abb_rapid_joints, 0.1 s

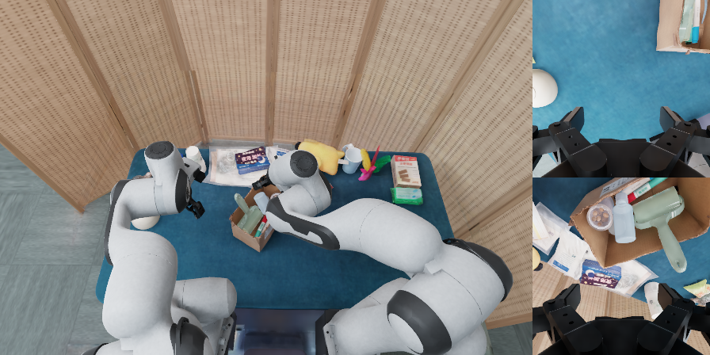R joints 35 -18 1 -149 -2 160 138, 421 63 303, 40 27 -88, -59 81 -2, 85. L joints 10 -44 4 -161 3 117 -7, 297 327 276, -1 0 -100, -44 -90 0, 85. Camera -145 39 1226, 52 3 -85, 7 -100 1
T_ROB_R: MoveAbsJ [35.0,-17.5,1.4,-148.8,-2.4,159.7,137.6], vmax, fine, tool0;
T_ROB_R: g_MoveTo 84.9;
T_ROB_L: MoveAbsJ [10.3,-43.8,3.8,-161.0,3.2,117.0,-7.0], vmax, fine, tool0;
T_ROB_L: g_MoveTo 84.9;

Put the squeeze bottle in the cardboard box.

T_ROB_R: MoveAbsJ [35.7,-19.1,0.9,-149.3,-2.5,157.3,135.0], vmax, fine, tool0;
T_ROB_R: g_MoveTo 84.8;
T_ROB_L: g_MoveTo 85.0;
